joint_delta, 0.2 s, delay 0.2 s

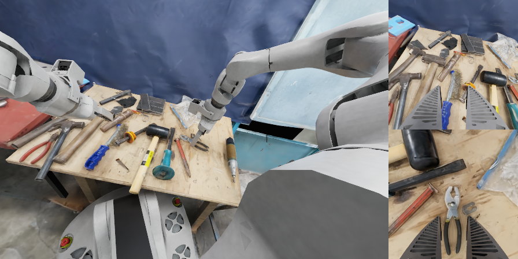R joints 53 -64 -151 -108 85 -49 8, 299 -339 23, 10 8 -99, 67 -75 1, 59. L joints -9 63 88 -133 -129 28 55, 369 41 160, 50 -32 -80, -37 -92 14, 59. Base. Head -27 47. Camera -114 -3 578, 59 -44 -68, -40 -89 23

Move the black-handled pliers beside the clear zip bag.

R493501500501500505497501 L500500500500500500500501 E500499
